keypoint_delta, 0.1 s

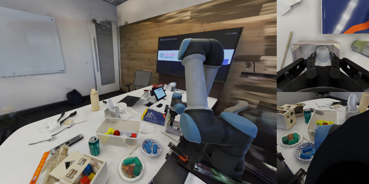R 329 588 796, 1 100 10, 37 -10 92, 38. Camera 645, 1 34 94, 100 -3 0

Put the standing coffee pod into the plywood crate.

R500500500495502488504499513
